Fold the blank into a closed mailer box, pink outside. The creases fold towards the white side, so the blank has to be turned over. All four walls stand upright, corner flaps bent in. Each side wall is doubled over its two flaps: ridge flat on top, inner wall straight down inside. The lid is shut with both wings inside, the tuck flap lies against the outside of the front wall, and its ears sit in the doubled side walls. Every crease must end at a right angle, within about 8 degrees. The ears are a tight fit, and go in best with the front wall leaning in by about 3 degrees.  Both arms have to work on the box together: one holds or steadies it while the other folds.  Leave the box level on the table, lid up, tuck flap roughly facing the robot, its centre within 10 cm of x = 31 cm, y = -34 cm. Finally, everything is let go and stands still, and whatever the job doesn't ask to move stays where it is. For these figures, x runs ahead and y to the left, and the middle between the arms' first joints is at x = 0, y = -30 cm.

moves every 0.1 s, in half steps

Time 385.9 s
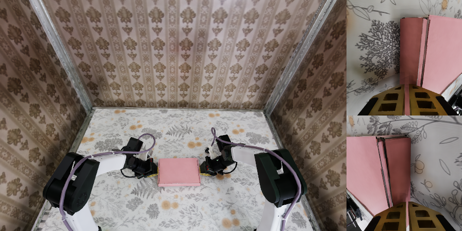C548 R532710347437577497577563501000 L482707345564577505576436506000

R502496503501494514500 L490512493496506491500
R511496505502494513500 L484508492496504491500
R518496504501496512500 L477508492495504494500
R522496504500496510500 L473510490494504495500
R521496502497496507500 L472508488493502497500
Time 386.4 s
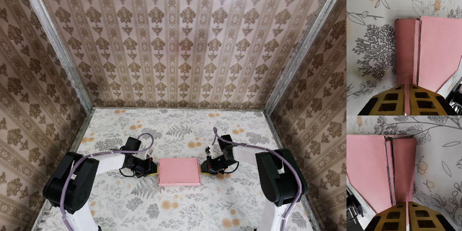C548 R532709347433574497574567504000 L482706346568573505573432503000

R522494504 L472508488493500500500
R518492502 L475506486491500501500
R517490503 L474502484490500503500
R515480507 L475492486490500503500
R513470508 L477482485490500503500
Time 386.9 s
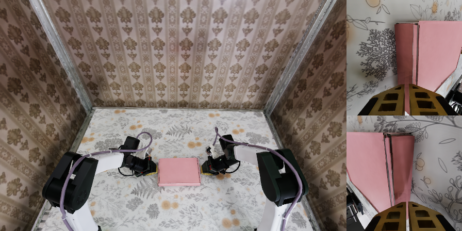C548 R533708347433574496574567504000 L481704347568573505573431501000

R511462509 L480476482490498503500
R511456509 L479470481490498503500
R506458508 L484474482490498503500
R500460507 L490482483488498504500
R497462507 L493492480488498504500
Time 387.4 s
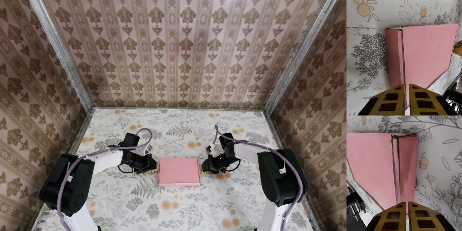C548 R533706347433574494574567503000 L482700348569572506573431501000

R494462509 L494496477486496505500
R496464508 L491498477486498505500
R499466508 L488498479488496504500
R503466510 L483500483489496505500
R504468512 L482502481489496505500
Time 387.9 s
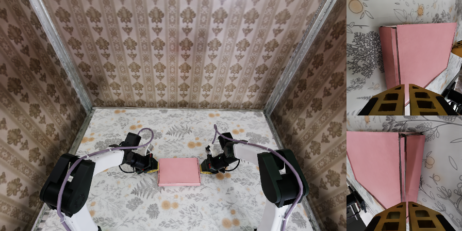C548 R532705347433574494574567504000 L483699347569572505572431501000

R504468512 L480502482489496505500
R504472509 L482502481489496505500
R505482504 L481502484491496504500
R504496499 L485502486494498505500
R504502499 L489504491495498504500
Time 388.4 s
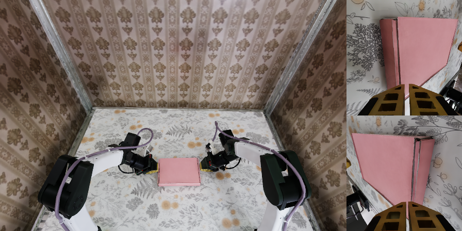C548 R531701348432573495573568505000 L483699345568573502573432503000

R504504502 L490508493
R504504502 L492508499
R502504503 L494506499
R501504502 L496506498
L498506497
